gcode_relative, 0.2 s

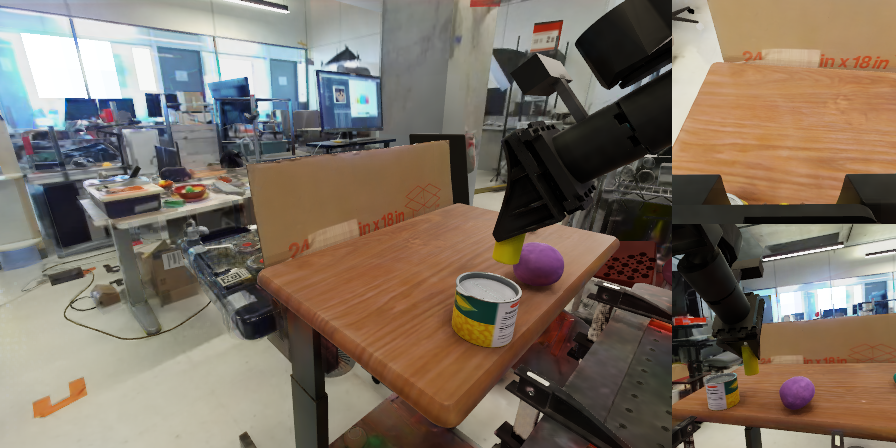R 429 53 101, 79 11 -61, 14 -99 0, 26. Camera 260 439 240, 75 -57 -33, -61 -80 -1

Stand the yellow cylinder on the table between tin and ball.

G91 G1 X1.8 Y-7.8 Z-13.8 A-0.3 B-0.3 C-1.2 S0.0
